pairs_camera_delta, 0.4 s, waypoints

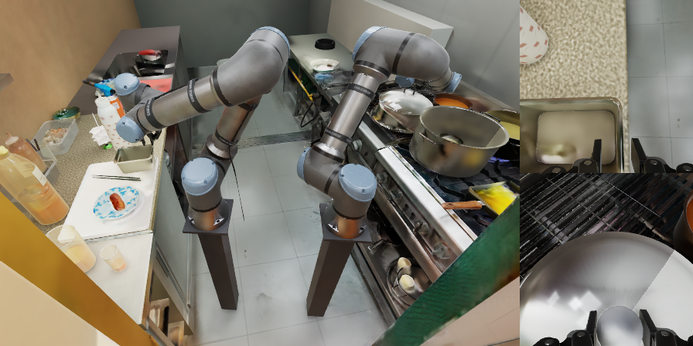R 773 -423 1353, 31 32 90, 83 38 -42, 41. L -463 -128 1083, -15 50 86, 98 -6 20, 29. Camera 800, -2 -73 -69

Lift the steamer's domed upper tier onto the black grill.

R: position x=+0 y=+1 z=+1 rotation rx=-0.2 ry=-0.1 rz=+0.1 grip=+17 | L: position x=+0 y=+0 z=+0 grip=+1
